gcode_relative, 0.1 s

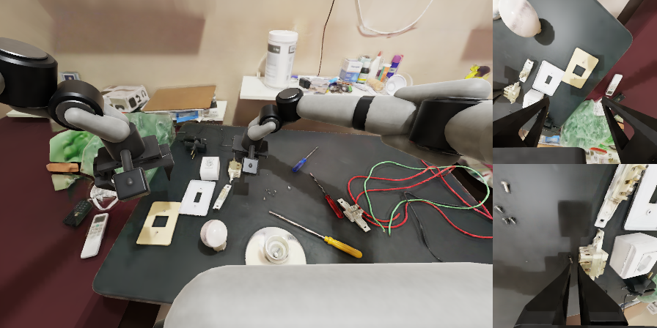R 506 58 32, 2 20 -98, 6 98 20, 11. L 339 271 155, 0 1 -100, -42 91 1, 88. Base. Camera 66 60 487, 70 -1 -71, -1 -100 0

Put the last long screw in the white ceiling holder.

T1 G91 G1 X0.0 Y0.5 Z-1.1 A0.0 B0.0 C0.0 S11.3
T2 G91 G1 X0.0 Y0.0 Z0.0 A0.0 B0.0 C0.0 S89.2
